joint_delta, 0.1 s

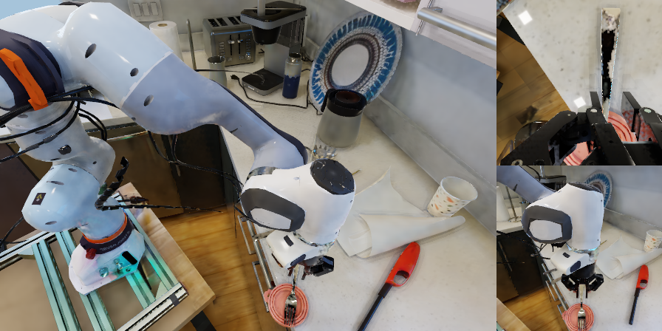R joints -44 7 -12 -126 2 132 88, 298 -452 33, -2 1 -100, 55 -83 -2, 27. Camera 38 -571 658, 46 53 -71, 75 -66 0

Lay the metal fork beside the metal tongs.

R499502500478504537487501
